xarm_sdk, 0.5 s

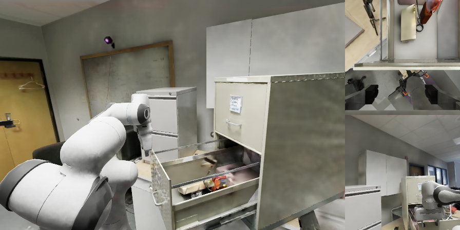R 210 -23 429, -1 -1 -100, -61 -80 1, 77. Camera -338 -563 783, 81 54 -23, 54 -84 -5
arm.set_servo_cartesian([210.1, -22.8, 429.2, 179.3, -0.1, -37.3])
arm.set_gripper_position(836)

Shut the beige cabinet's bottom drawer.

arm.set_servo_cartesian([226.3, -35.4, 403.5, 179.8, -0.3, -37.1])
arm.set_gripper_position(850)
